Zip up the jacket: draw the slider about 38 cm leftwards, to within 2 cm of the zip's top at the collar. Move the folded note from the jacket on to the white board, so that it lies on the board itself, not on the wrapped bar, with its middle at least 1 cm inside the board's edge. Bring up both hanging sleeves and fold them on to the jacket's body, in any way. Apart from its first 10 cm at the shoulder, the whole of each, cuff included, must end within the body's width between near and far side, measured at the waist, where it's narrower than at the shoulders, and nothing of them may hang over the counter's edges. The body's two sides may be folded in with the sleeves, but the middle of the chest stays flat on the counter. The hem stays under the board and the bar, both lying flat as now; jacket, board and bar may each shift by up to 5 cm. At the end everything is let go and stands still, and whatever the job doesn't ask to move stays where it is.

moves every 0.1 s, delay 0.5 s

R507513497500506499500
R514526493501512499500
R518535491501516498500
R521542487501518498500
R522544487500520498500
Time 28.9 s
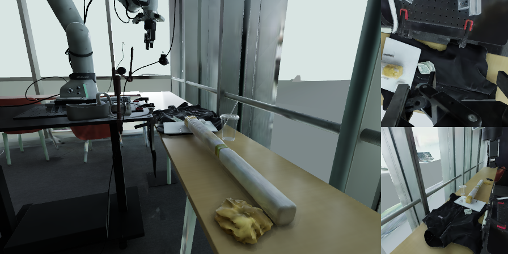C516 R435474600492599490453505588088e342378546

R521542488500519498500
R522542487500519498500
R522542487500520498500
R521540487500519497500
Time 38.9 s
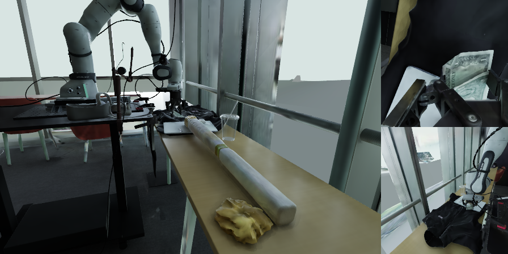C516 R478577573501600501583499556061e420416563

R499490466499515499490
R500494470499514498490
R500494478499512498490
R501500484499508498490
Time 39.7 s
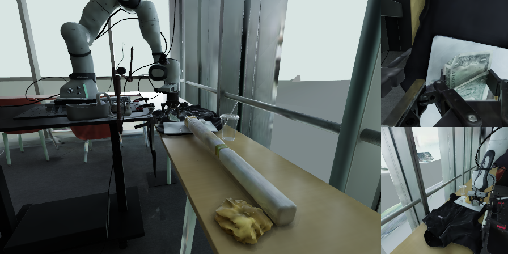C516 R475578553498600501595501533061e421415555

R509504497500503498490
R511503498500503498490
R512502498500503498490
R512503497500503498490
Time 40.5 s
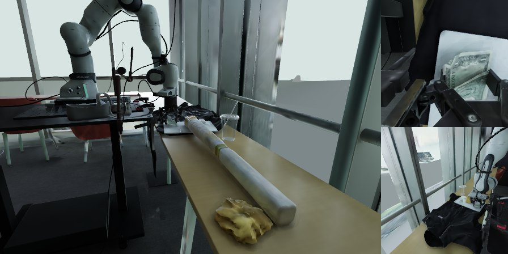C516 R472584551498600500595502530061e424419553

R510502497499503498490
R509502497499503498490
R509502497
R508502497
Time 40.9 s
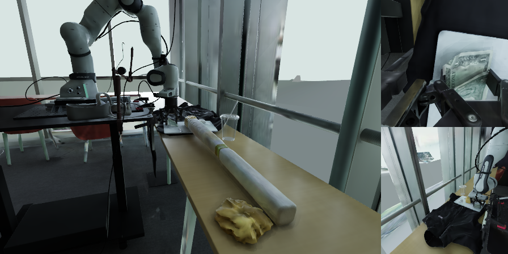C516 R473584551499600500595501530061e424420553

R505501497
R504501497
R502501497
R502501497
R501501497
R500501497
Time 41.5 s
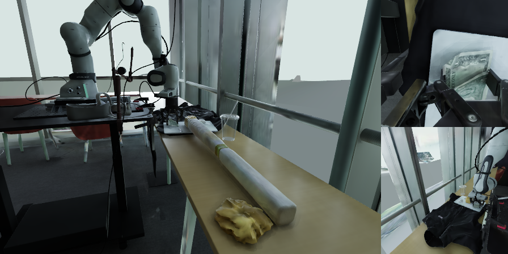C516 R475584551500600500596500528061e424420553

R500501497
R499501498
R499501498
R499501499
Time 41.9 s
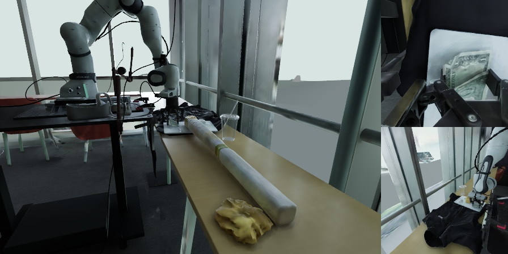C516 R475584551500600500596499528061e425420553

hold
R498501499
R498501499
R498501499
R498501499
R498501499
R498501499500499501519
R498501499500499501519
R498501499500499501519
R499499500500499501512
R501497502
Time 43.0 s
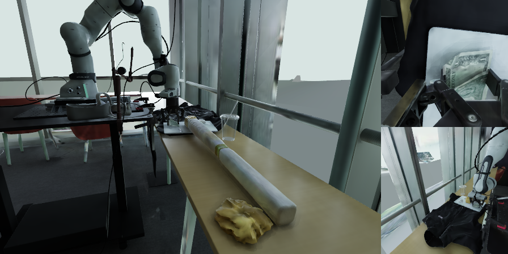C516 R476585551501600500596499527061e425421553

R501496502
R500496502
R499496502
R499496502
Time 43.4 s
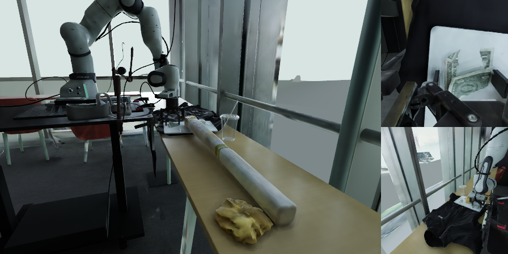C516 R475586550500600500596500527080e425421553

R499496501
R499496501
R499496501
R499496501
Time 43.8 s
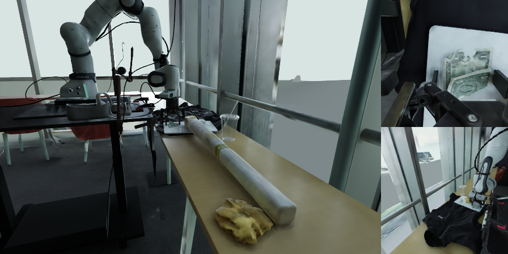C516 R476586550500600500596500528080e425421553

R499496500
R499497500
R499497500
R498498500
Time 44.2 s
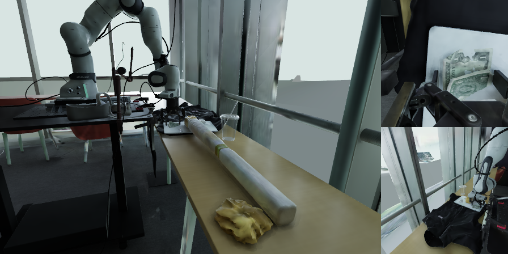C516 R476586550500600500596500528080e425421553

R498499499
R497500499
R497500499
R498500499
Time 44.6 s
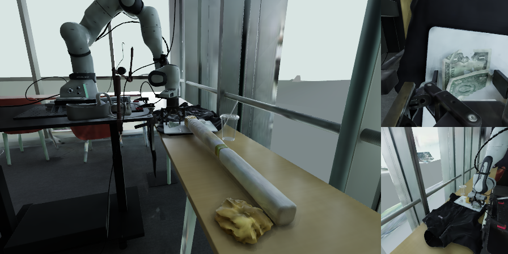C516 R476585551500600500596500528080e425421553

hold
hold
R501482500
R501464500
R503450504
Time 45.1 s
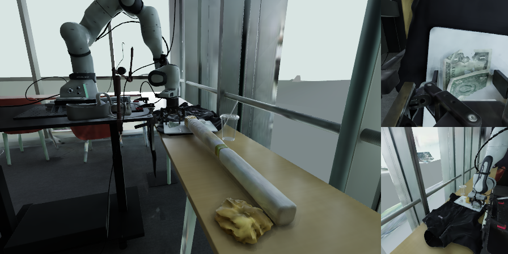C516 R475585551499600500596501528080e425421553

R504441509
R509453522500500500488
R514468533500501500488
R515484535500501500491
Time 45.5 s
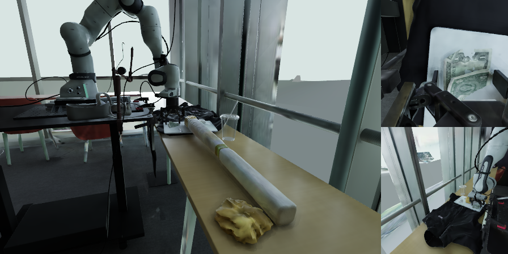C516 R476583551500600500596500528080e423418554

R519498537499502501489
R526506537499502501489
R528509531499502500489
R531516529499502500485
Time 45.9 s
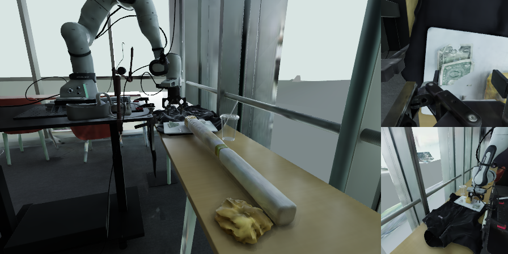C516 R479567557500600501596499530067e416409557

R530522525499502500490
R530525522499502500492
R524523516
R522522514499502500490
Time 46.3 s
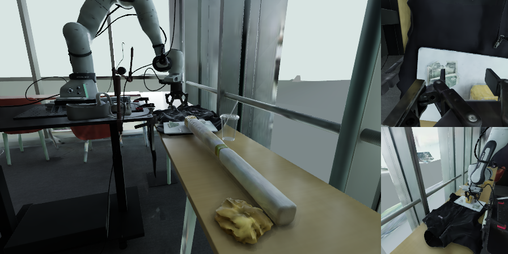C516 R483564568500600501595500530055e415408561

R520520512499502500490
R519518512499502500492
R518517511
R516517511
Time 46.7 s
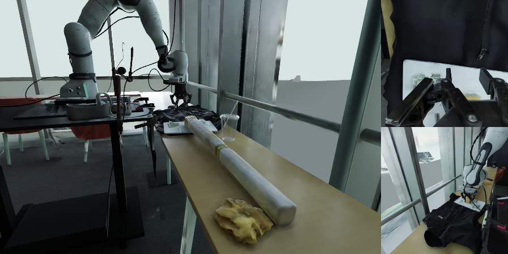C516 R488567573500600501595499530046e417411565

R515516510
R515516509
R514516509
R513516508
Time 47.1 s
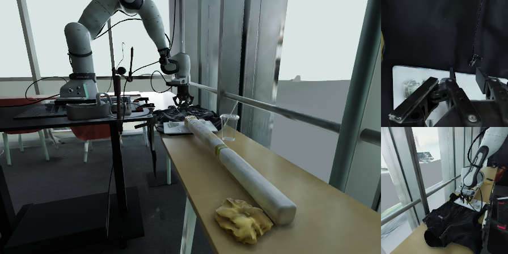C516 R491569576500600501595499530036e419415566

R511514506
R509513504
R508512503
R507511503
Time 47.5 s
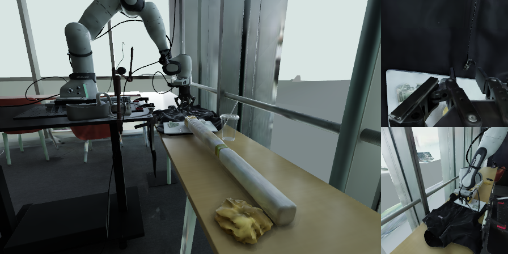C516 R493571578500600501595499530036e420417567

R507511503
R506510503
R505508502
R503505501
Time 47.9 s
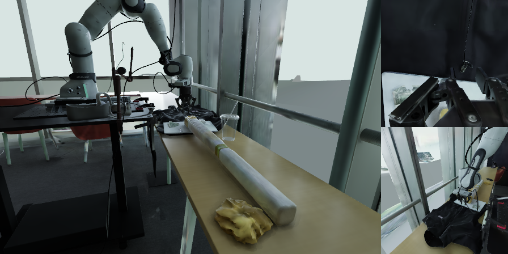C516 R494572579500600501595499530036e421419568

hold
hold
R499497500
R498497500
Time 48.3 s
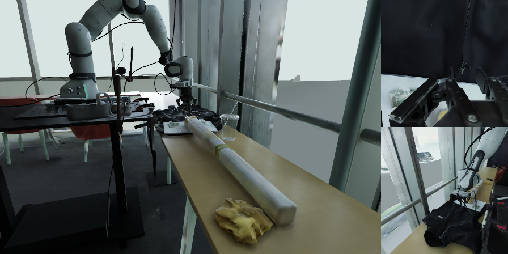C516 R496574580500600500596500529036e422421569

R498497501
R498497501
R498497501
R498497501
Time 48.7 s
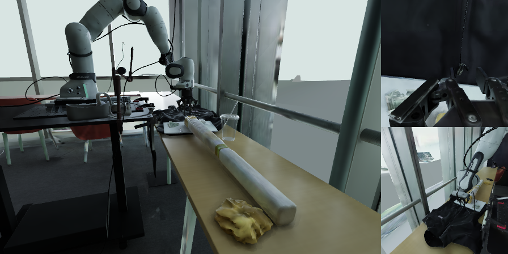C516 R497575580500600500596500528036e422422569

R498497501
R498497500
R499506500
R499513500
R500518499
R500522500
R502524500
R505523501
R507519502
R508518502
R509518503
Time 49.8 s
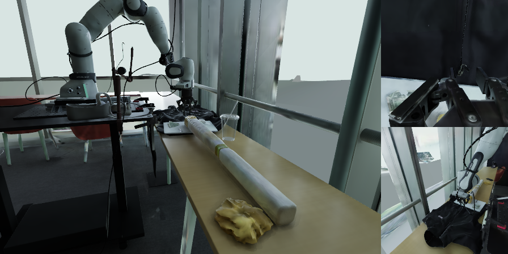C516 R495576579499600500596501528036e423423570

R509518503
R509519502
R508517502501499498465
R508514502501499498465
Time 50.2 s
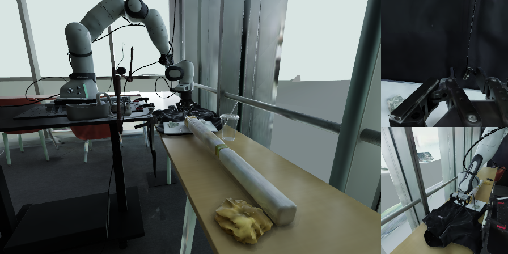C516 R494580579498600499596502527036e424425570

R507512502501499498469
R502512500501499499479
R498513499501499500487
R498513499501499500488
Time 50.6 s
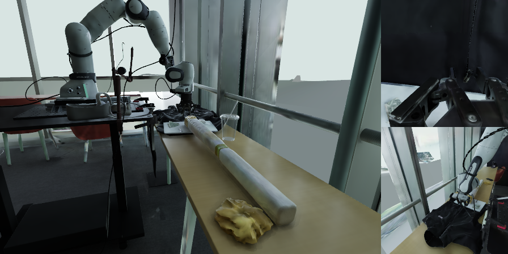C516 R495582579498600499596502528033e424427570

R499513499501499500488
R499511499
R498508499
R498504499
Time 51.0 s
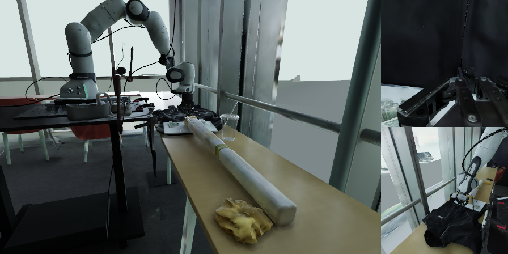C516 R497582580500600499596501528013e425428570

hold
hold
hold
hold
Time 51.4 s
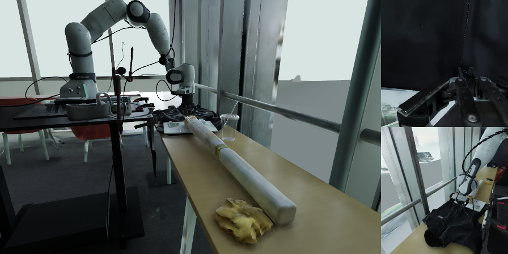C516 R497585580500600500596500528013e426430570

hold
hold
hold
hold
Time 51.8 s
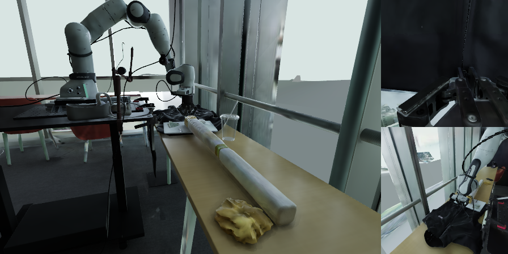C516 R497585580500600500596500528013e426430570

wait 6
R495499512
R491499525
R488498538
R485498548
R484498554
R483497556499503500490
R484497554499504500490
R485496550499504500490
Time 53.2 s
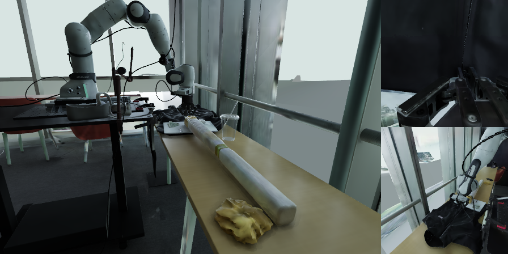C516 R496585582500600501595500530013e425430571

R487496547499504500490
R489496545499504500490
R490495545499504500490
R490495546498504500490
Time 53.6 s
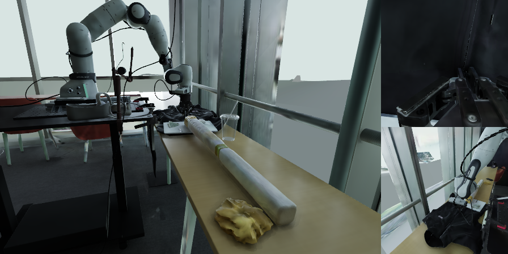C516 R492585597500600501595500531013e423430578

R490495547498504500490
R490494547498504500490
R490494548498504501490
R490494548498504501490
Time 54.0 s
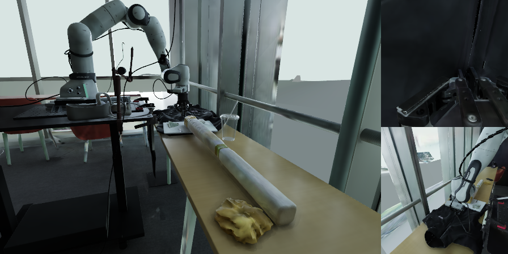C516 R487585612500600502595499532013e419430585

R490494548498504501490
R490494548498504500490
R490494548498504500490
R490494549498504500490
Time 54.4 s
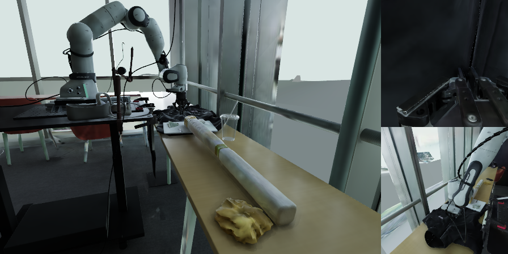C516 R484584623500600502595499532013e416431590

R490494550498504500490
R490494550498504500490
R490494551499504500490
R491494551499504500490
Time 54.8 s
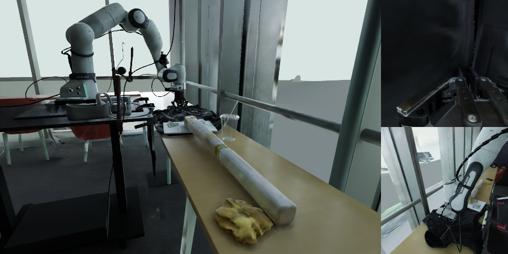C516 R480584635500600501595499532013e413433596

R491494549498504500490
R492494546498504500490
R494494540498504500490
R496494535498504500490
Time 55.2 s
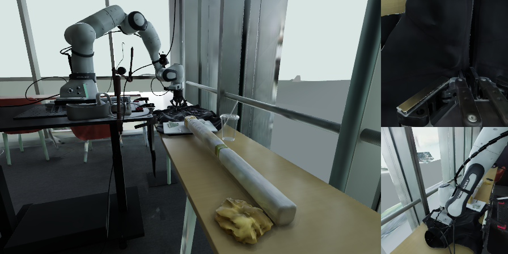C516 R477583648500600501595499532013e409435601

R497493529498504500490
R498493526499504500490
R500493521499504499490
R500492519499504499490
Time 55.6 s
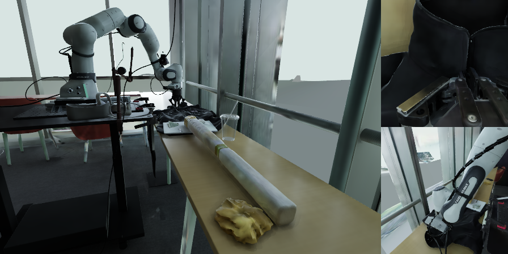C516 R474583660500600501595500532013e406438605

R500492519499504499490
R500491520499504499490
R500491521499504499490
R500491521499504499490
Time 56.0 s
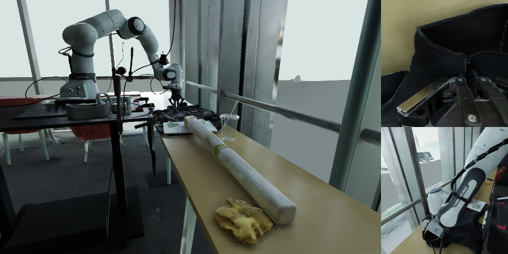C516 R472583665499600501595501531013e405441607

R500491519499504499490
R501492516499504499490
R502492513498504499490
R502492512498504499490
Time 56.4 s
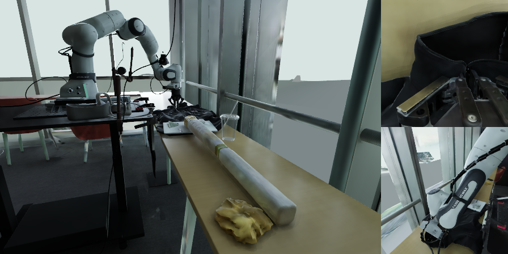C516 R471583667499600501595501531013e405442608

R502491511499504499490
R502491511499504498490
R503492510499503498490
R504493507499503498490
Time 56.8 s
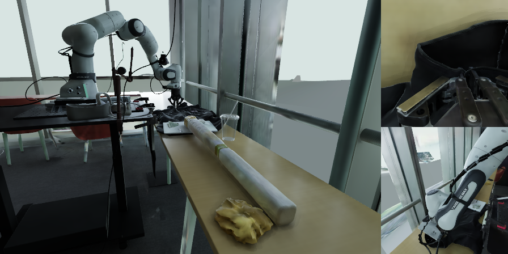C516 R471583669499600501595501531013e404443608

R504496504
R505498501
R506499499
R506500499
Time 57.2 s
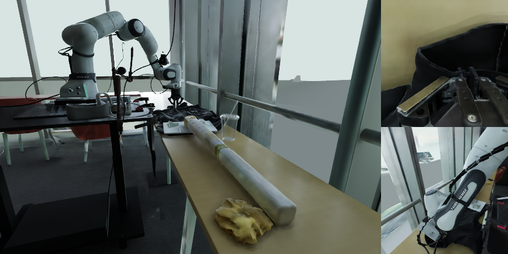C516 R470582671499600500596501529013e403443609

R506500499
R505500499
R504500499
R503500500
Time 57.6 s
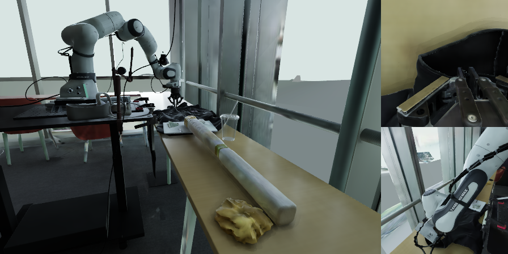C516 R470581672499600499596501528013e402443610

R503500500
R502500500
hold
hold
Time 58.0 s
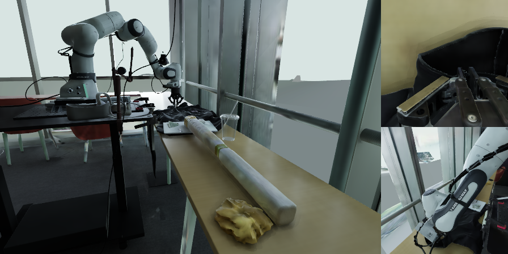C516 R471581672500600499596501527013e402443610

hold
hold
hold
hold
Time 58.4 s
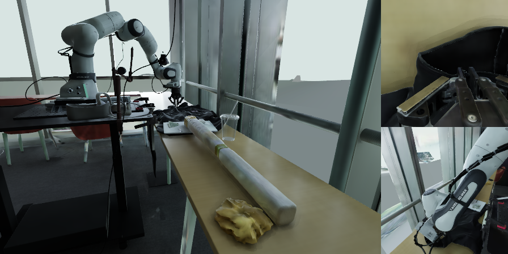C516 R471581671500600499596500527013e403443610

hold
hold
hold
hold
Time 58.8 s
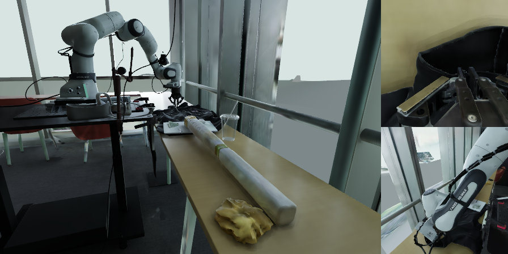C516 R472581671500600499596500527013e403443610

hold
hold
hold
R491500498500498501490
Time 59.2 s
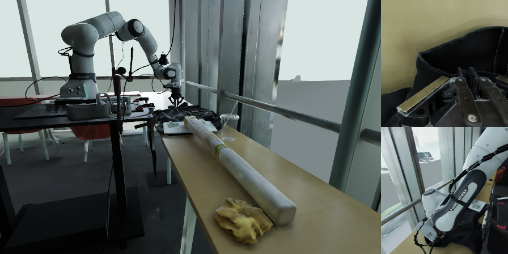C516 R472581672500600499596500527013e403443610

R484500496500496501490
R477500494500495501490
R469499490499495502490
R462497487498495503490
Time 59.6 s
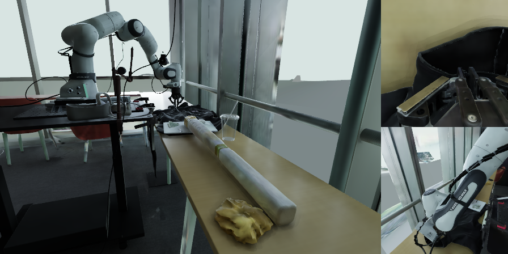C516 R472581672501600500596500528013e403443610

R457495485498495503490
R453494483497494504490
R449495481496494504490
R447496480496494505490
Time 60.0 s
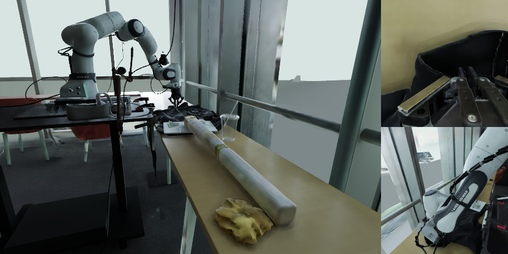C516 R472583672503600502595497531011e402443610

R445498479495494506490
R443500478494495507490
R446501479494496508490
R456498481495498506490
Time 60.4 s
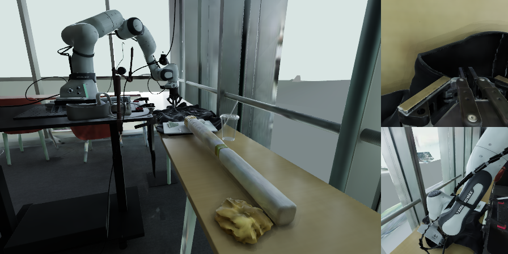C516 R468582672505600504593494536011e401440610

R464496482496499505490
R467495482496499505490
R468495482496499505491
R468496482496498504491
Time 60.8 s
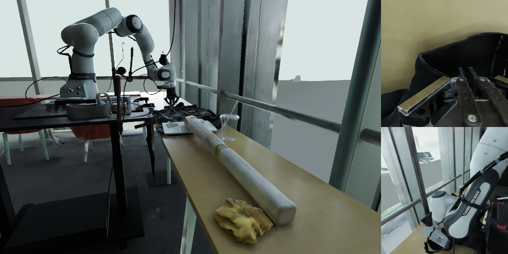C516 R461582670505600504591494541011e400436610

R470496483496499504491
R471497483496499505491
R471498483495499505491
R472499483495500505491
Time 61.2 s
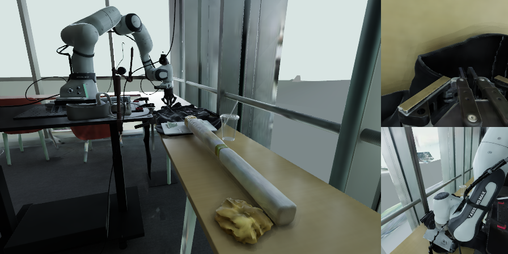C516 R458582669504600504590495543010e399434610

R472499483495500505491
R472499483495500505491
R472500483495500505491
R473501483495500505491
